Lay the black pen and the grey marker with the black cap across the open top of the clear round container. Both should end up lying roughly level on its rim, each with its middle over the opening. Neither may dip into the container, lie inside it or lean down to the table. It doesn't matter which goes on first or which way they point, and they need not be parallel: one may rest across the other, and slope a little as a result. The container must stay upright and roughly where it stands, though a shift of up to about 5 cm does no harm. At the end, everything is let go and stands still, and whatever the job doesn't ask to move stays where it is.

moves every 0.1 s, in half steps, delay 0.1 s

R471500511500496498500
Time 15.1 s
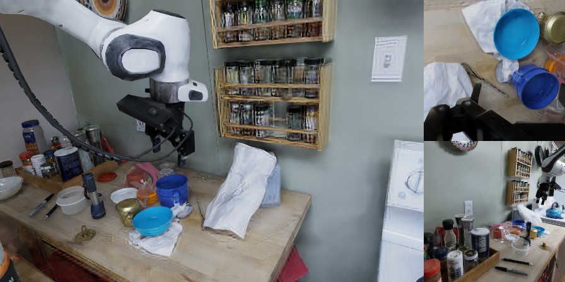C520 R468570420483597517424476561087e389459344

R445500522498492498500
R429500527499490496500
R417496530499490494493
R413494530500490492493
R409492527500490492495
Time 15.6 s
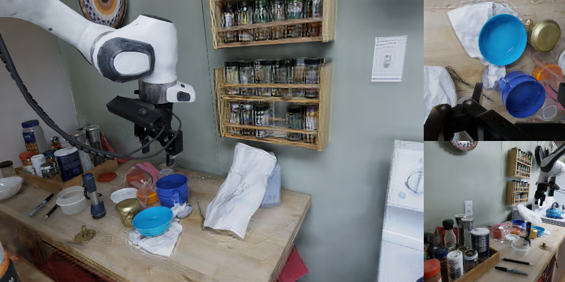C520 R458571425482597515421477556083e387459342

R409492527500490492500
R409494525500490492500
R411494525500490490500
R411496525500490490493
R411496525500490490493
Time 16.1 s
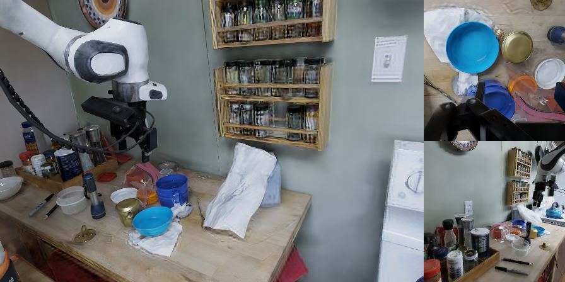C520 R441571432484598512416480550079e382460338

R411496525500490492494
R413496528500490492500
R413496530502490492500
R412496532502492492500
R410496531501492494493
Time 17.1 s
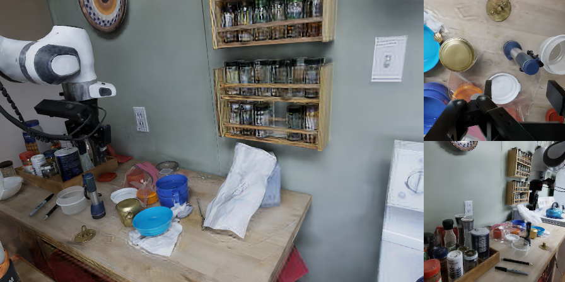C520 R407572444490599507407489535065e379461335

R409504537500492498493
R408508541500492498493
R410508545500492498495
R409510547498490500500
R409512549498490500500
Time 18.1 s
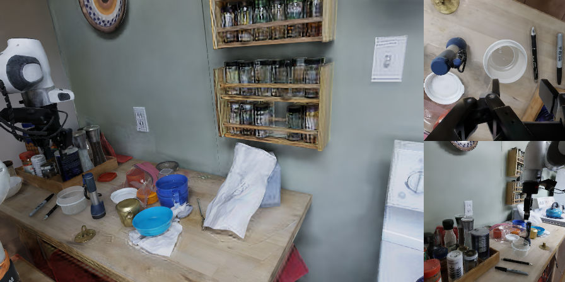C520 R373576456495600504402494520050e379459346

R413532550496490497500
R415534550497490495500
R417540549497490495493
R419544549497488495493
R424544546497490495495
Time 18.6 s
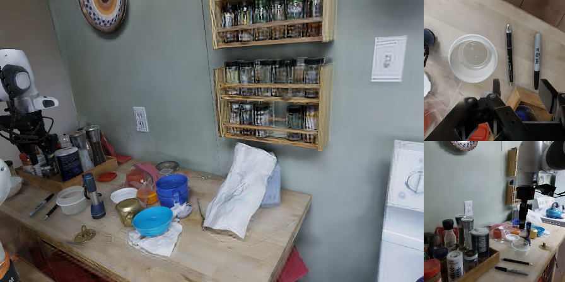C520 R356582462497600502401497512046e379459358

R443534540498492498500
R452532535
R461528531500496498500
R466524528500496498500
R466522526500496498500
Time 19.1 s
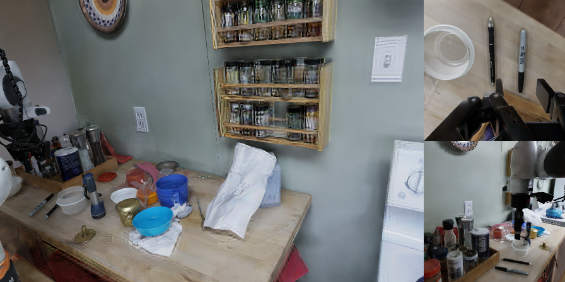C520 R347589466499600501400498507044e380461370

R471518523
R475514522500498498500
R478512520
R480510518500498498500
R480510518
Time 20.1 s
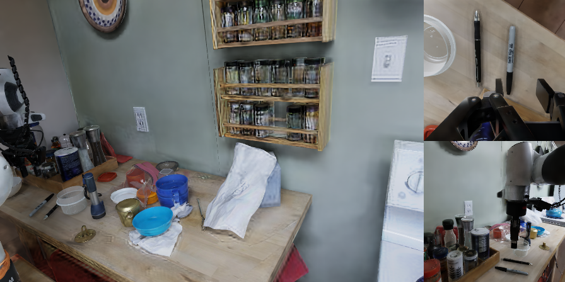C520 R340594469500600500400500503044e380464379

R496498509
R496498509
R496498507
R497500506
hold
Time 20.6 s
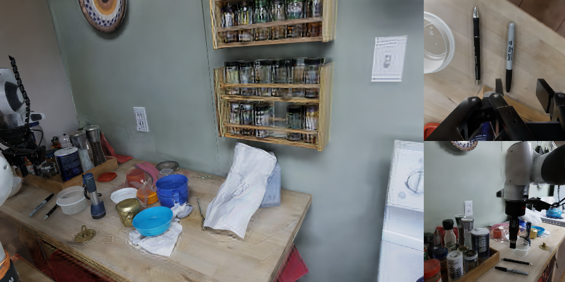C520 R340594470500600500400500504044e380464379

hold
hold
hold
hold
R502528498500500500493
R500558498500500500493
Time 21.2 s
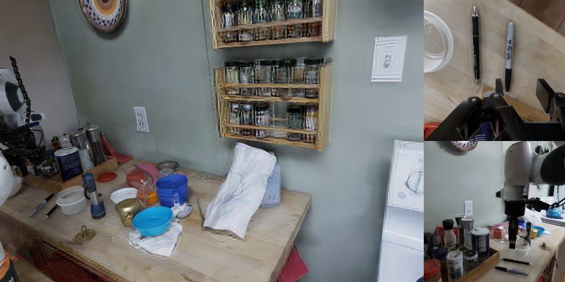C520 R339595471500600500400500504043e380464381

R500586498500500502495
R500574498
R503580496
R504574499
R502572498
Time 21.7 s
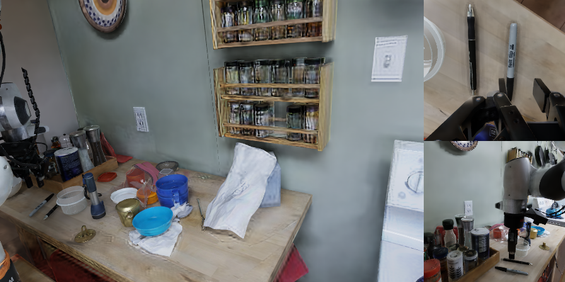C520 R339607471500600500400500503037e381468389

R502566498
R502548498
R502538498
R504530503
R504526503
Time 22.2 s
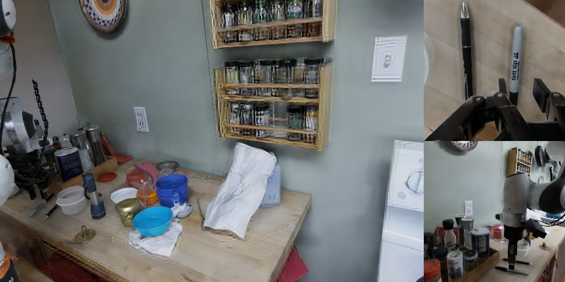C520 R339617470499600499400499503037e381472396

R504524503
R503522505
R503522505
R503522505
R503520505
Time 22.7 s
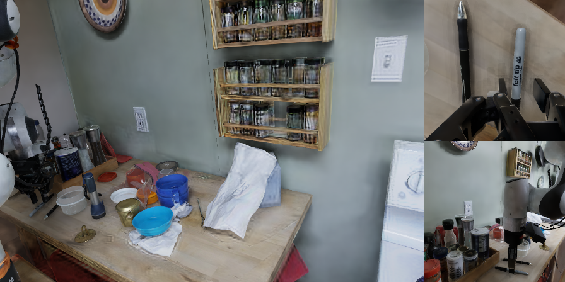C520 R339621470499600499400499503037e381474399

R503514505
R503508505
R503504505
R506502503
R504500503
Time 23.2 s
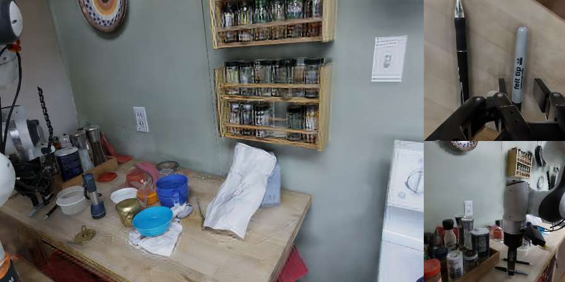C520 R339623470499600500400499504037e381475400

hold
hold
hold
hold
R502500498500500500463
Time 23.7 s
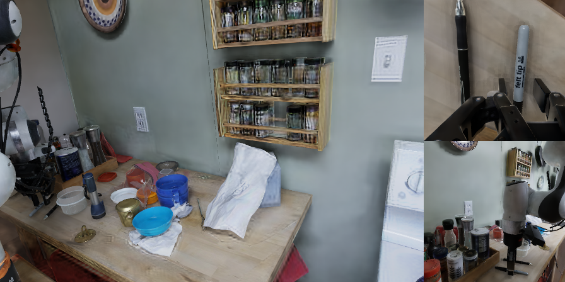C520 R339624471499600500400499504037e380475400

R502500498500500500463
R500500498500500500466
R500500498500500500476
R500500498500500500485
R500500498500500500489
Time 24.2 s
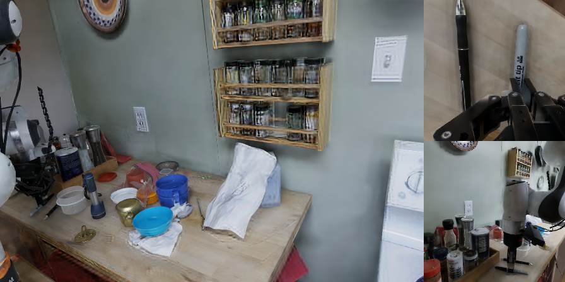C520 R339624471499600500400499504011e381475400

R500500498500500500489
R500500498500500500489
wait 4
R500458498
R500414498500498500490
R507374495500494500490
R516346489498488498490
R549368477496486497490
R574402464496486497490
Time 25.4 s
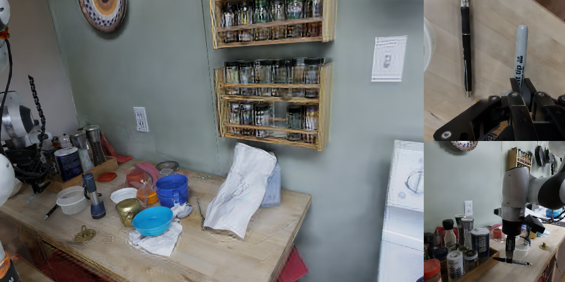C520 R339609473499600502400499501011e381470392

R588438456494488499490
R597468454494488501490
R599484454494488501490
R598490456494488501490
R598490460496488501490
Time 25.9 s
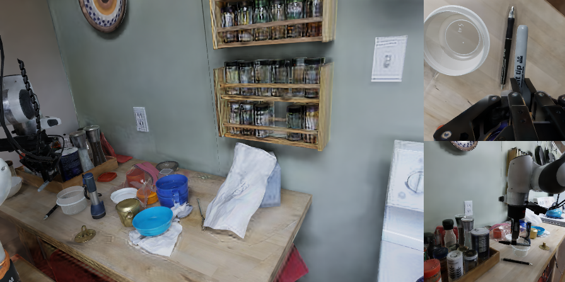C520 R355600469501600502400501495011e382463378

R595490464497488504490
R588488466499490504490
R564488476501492504490
R551496479502492502490
R542502482502494502490
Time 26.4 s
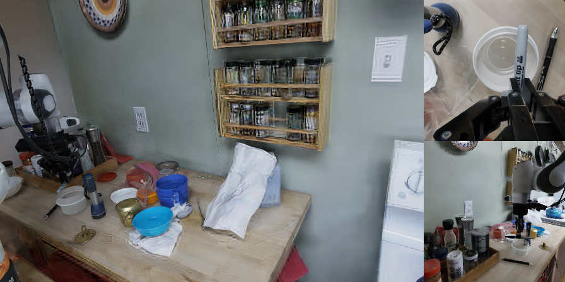C520 R371600464501600500401501489011e384461373

R538508485501494504490
R535508487501494504490
R531506490
R520506494
R509508498
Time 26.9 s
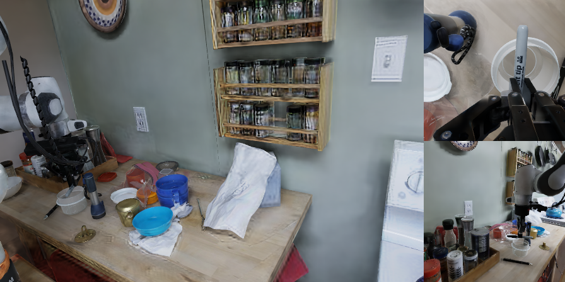C520 R378603461501600500401501487011e385461372

R504512499
R502516500
R504520501
R504518503
R506512503
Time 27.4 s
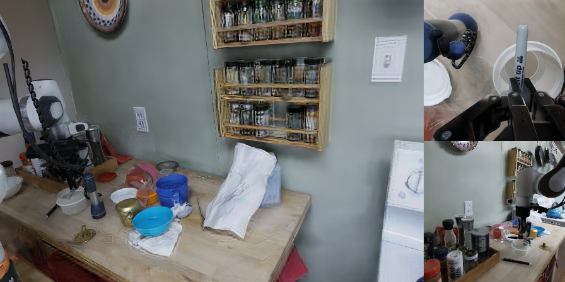C520 R378605461501600501401501487011e385461373

R505506505
R507504505
R507502505
R507502505
R505502505
R501502504
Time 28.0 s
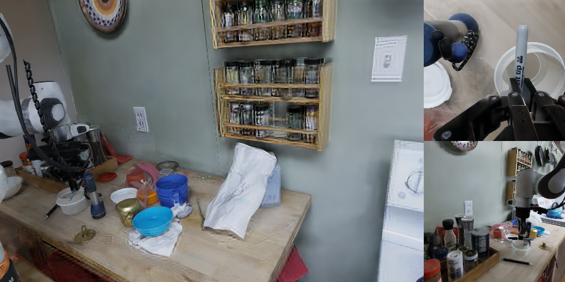C520 R379606461500600501401500487011e385462374

R495500503
R493500505
R493498505
R495498503
hold
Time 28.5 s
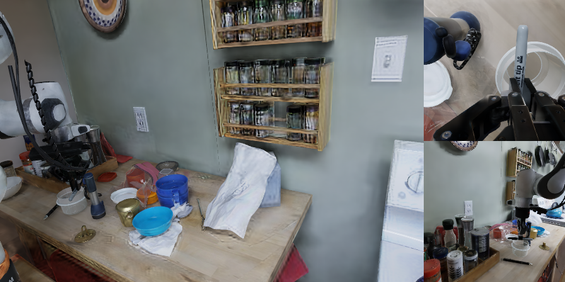C520 R379606461500600501401500485011e386462374

hold
hold
hold
hold
R500500498498500500514
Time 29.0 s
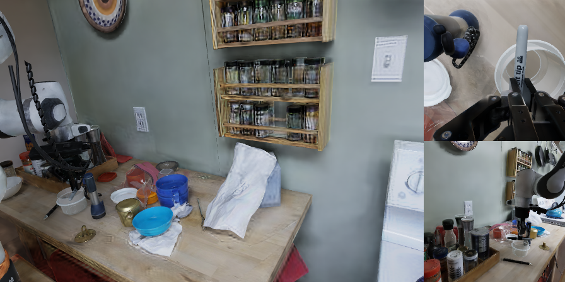C520 R379606461499600501401500486011e386462374

R500500498498500500513
R500500498498500500513
R500500498498500500505
hold
hold
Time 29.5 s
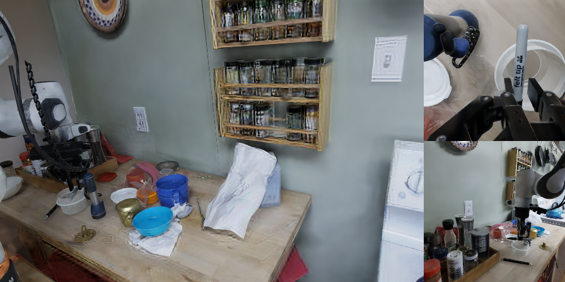C520 R379606462499600501401500486024e386462374

hold
hold
hold
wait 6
R500468500500502500500
R500436500500504500500
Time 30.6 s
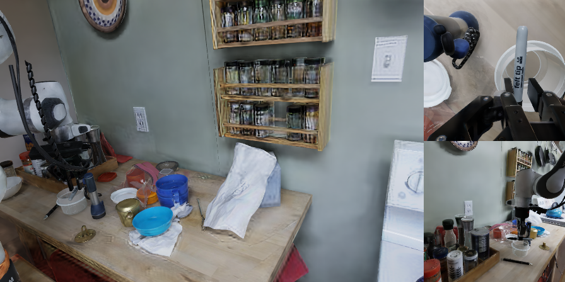C520 R379606461499600500401499486024e385462374

R477426516502508498500
R454426528502512498500
R446444526502512498500
R433470532502514500508
R430488537500516500508
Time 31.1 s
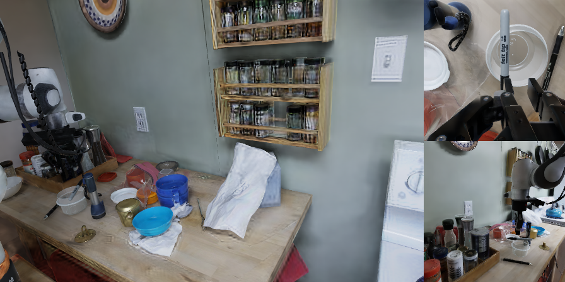C520 R374596466500600500400500490025e384461371

R429500539500516500506
R447506532500512500500
R457508532498510498500
R466508528498510498500
R468506528499510496500
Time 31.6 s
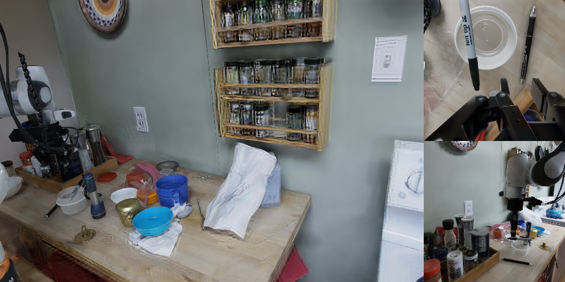C520 R363595471498600500400498497032e383462375

R469506524501508496500
R473504521501506496500
R477504516501506496500
R481504515501506496500
R481504513501504496500
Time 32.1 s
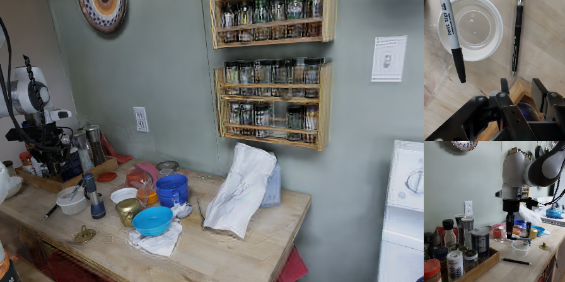C520 R358595475498600500400498501032e384464379

R481504513501504496500
R484502511
R488502508
R493502505
R497502504
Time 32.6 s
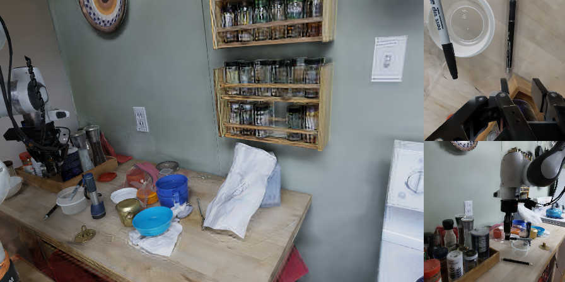C520 R356595477498600500400498502032e384464381

hold
hold
hold
hold
hold
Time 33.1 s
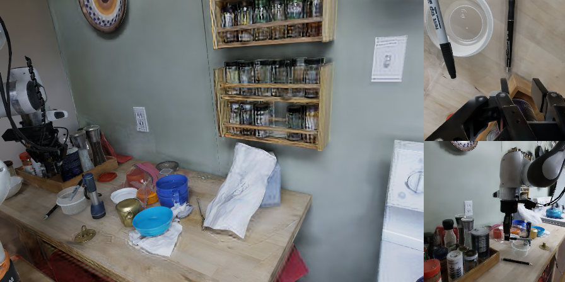C520 R355595477500600501400500503032e383464382

hold
hold
hold
hold
hold
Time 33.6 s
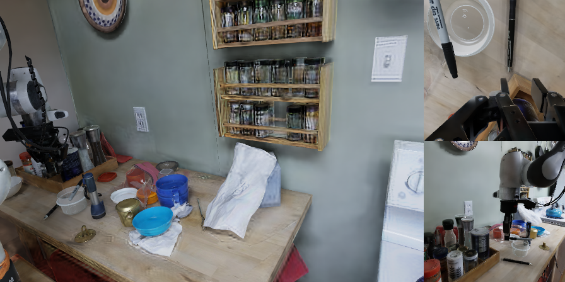C520 R355596477500600501400500503032e383465382

R498530500
R498560500
R498584500
R495598503
R495596503
R493586503
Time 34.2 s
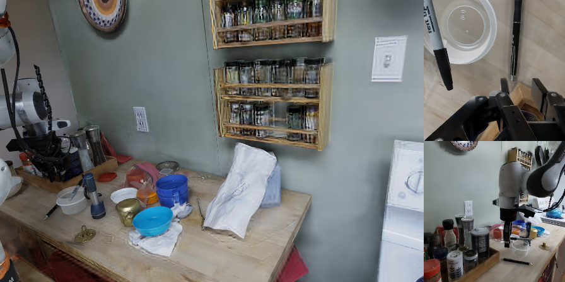C520 R356606477502600499400502502032e384468389

R493568503
R493544505
R493532507
R494526509
R494524509
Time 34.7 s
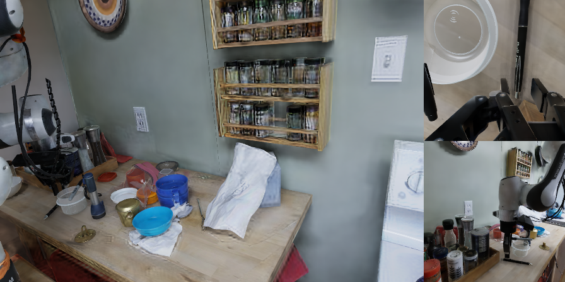C520 R356618476501600498400501502032e385472397

R492522509
R492522509
R492522509
R492522509
R495518507
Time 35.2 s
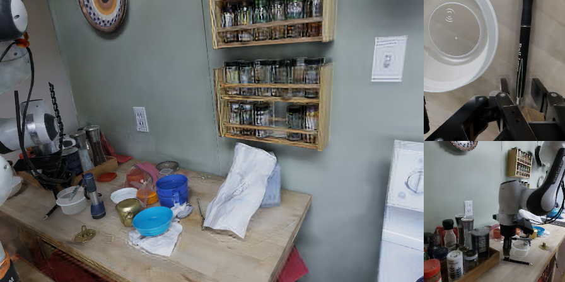C520 R356622476501600498400502502032e385474399

R495512507
R495506507
R492500509
R492500509
R495500505
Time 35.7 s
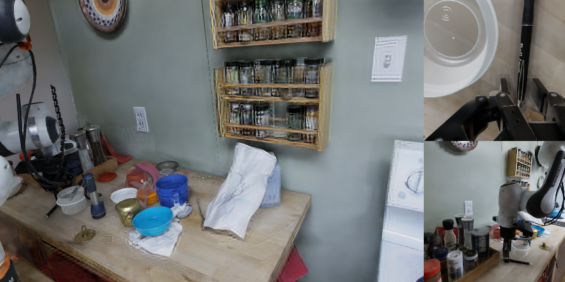C520 R356624477501600499400501503032e385475401

hold
hold
hold
R501500496
R501500494
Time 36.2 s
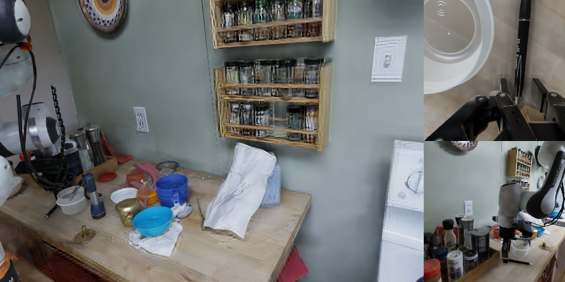C520 R355624478500600501400500503032e385476401

R501498496
R501498496
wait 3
R500496500500500500468
R500496500500500500468
R500496500500500500471
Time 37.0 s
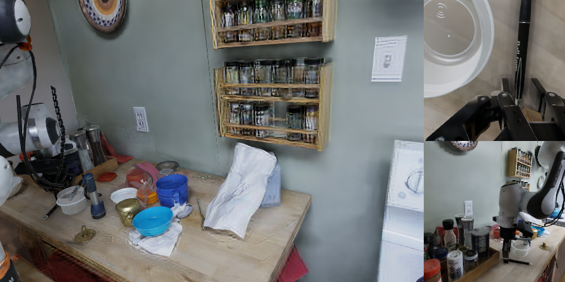C520 R355624477500600500400500503024e385476401

R500496500500500500480
R500496500500500500490
R500496498500500500490
R500498498500500500490
hold
hold
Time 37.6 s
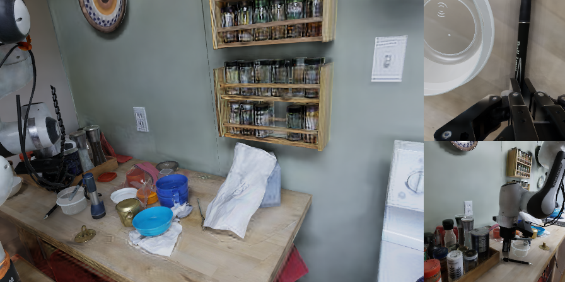C520 R355624477500600501400500503010e385475400

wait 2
R505472495
R512442492
R519402487
R524370480
R538364473496488499490
R549372467496476499490
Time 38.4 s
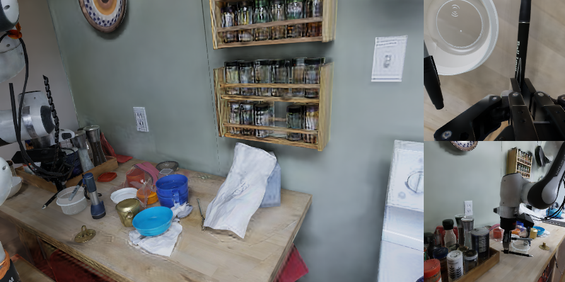C520 R357611477500600502400500503010e385470392

R556424462496474501490
R554474464496476501490
R545510468495480503490
R531524476493484503490
R521522488497488506490
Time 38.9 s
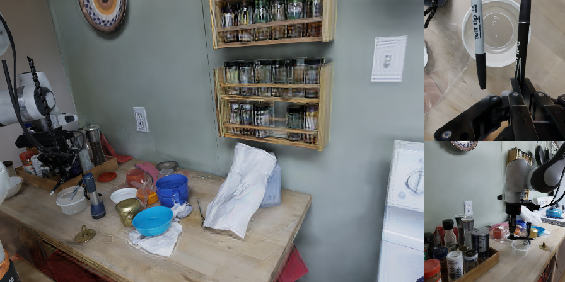C520 R367600472502600501400502490010e384463379

R511520498499492506490
R505520505501494506490
R501522506501496506490
R500526510499496506490
R500528510
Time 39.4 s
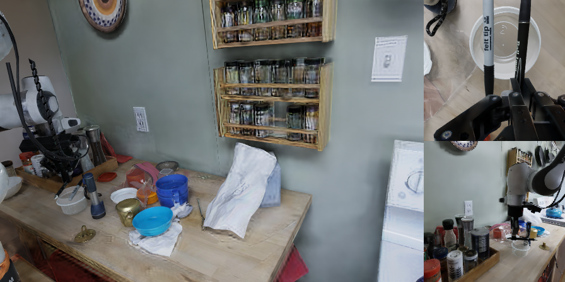C520 R369602470502600500401502487010e385463379

R500526512
R501520515
R501516515
R501512515
R501510515
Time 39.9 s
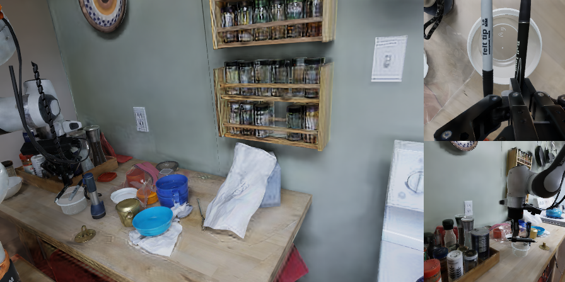C520 R369605469501600500401501487010e386464381

R501508515
R501508515
R500506512
R498504510
R497500506
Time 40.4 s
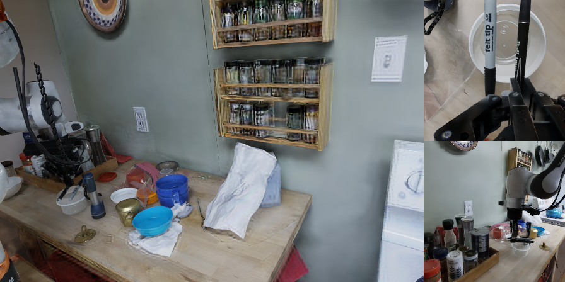C520 R369606471500600500401500486010e386465382

R497498504
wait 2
R499498496
R499498496
R499498496
R499498496
R499498496
R499498496
R499498496
R499498496500502500514
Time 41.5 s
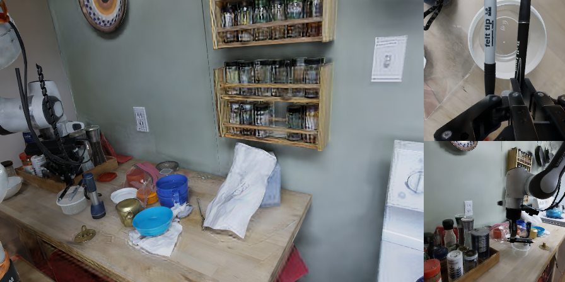C520 R369606472499600500401499486010e387465383

R499498496500500498514
R499498496500500498514
R499498496500500498505
R501500496
R501500496
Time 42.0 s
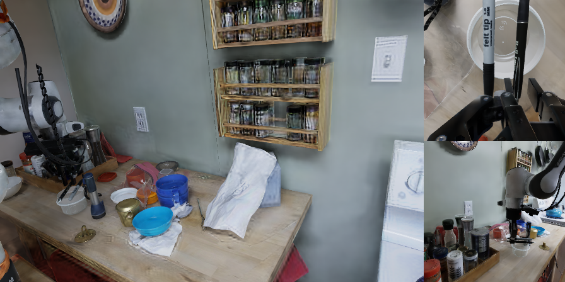C520 R369606472499600500401499486024e386465383

R503498496
hold
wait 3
R500468500
R502436500
R502396500500500500540
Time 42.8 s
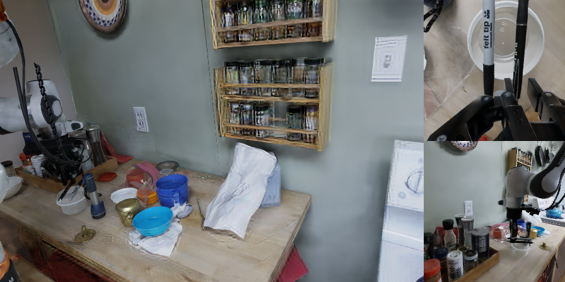C520 R369605471500600500401500486023e386464381

R498368502500500502540
R494396501499498504540
R492434500499498504540
R492476500499496504540
R492500500497496506534
